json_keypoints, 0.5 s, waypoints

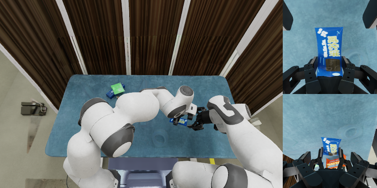R 330 -281 201, 20 61 -77, -95 31 0, 85. L 353 -208 151, -1 -3 -100, -95 33 0, 51. Camera -91 20 1133, 55 0 -84, 1 -100 1
{"right": {"points": [305.6, -353.5, 293.7, 379.7, -297.1, 201.6, 280.2, -264.3, 201.3]}, "left": {"points": [355.0, -205.0, 271.3, 320.1, -196.9, 151.4, 386.8, -220.0, 151.2]}}

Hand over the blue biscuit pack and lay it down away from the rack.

{"right": {"points": [305.7, -353.5, 293.7, 379.9, -297.3, 201.6, 280.3, -264.3, 201.3]}, "left": {"points": [356.0, -204.5, 272.8, 321.7, -193.2, 153.0, 389.2, -215.5, 152.7]}}
